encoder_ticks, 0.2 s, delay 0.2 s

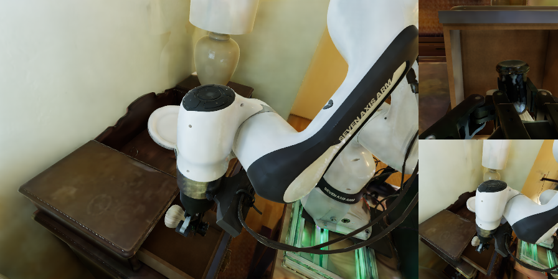R joints 39 -1 7 -144 -1 144 46, 321 335 132, 0 1 -100, -2 100 1, 25. Camera 225 557 604, 28 -71 -64, -89 -44 9
2492,2035,2127,407,2042,3682,2572,25

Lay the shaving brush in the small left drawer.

2499,2035,2126,411,2040,3673,2592,0
